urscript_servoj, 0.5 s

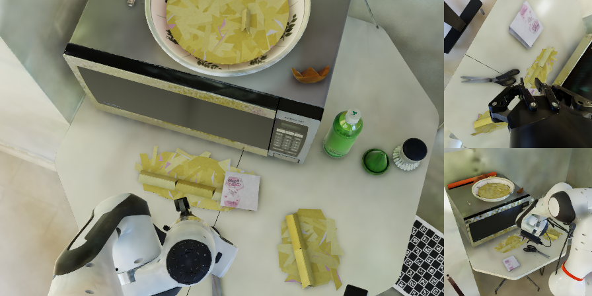R joints -27 16 22 -140 41 169 4, 538 -45 121, 29 21 -93, 72 59 36, 37. Camera 372 -212 1218, 31 14 -94, 38 -92 -2
servoj([-0.4661, 0.2847, 0.3778, -2.4370, 0.7161, 2.9421, 0.0765])
rq_move(148)

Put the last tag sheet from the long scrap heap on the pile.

servoj([-0.4854, 0.3524, 0.4172, -2.3952, 0.9005, 3.1212, 0.1695])
rq_move(150)
